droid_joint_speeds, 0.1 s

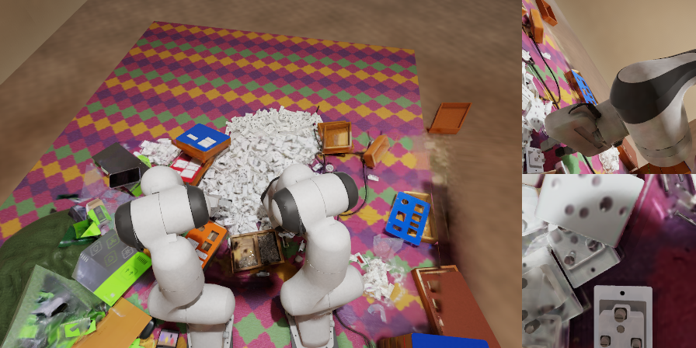R joints 9 14 6 -158 88 177 19, 335 -177 58, 12 12 -99, -72 -67 -17, 42. L joints -10 12 23 -141 -68 82 143, 389 86 237, -17 -98 -13, -56 -2 83, 73. Camera -188 -7 1265, 56 -4 -82, -9 -100 -1

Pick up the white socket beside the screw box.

[0.00, -0.02, 0.00, -0.02, -0.11, -0.01, 0.12, 0.44, -0.01, -0.02, 0.00, -0.01, 0.02, 0.08, -0.01, 0.06]
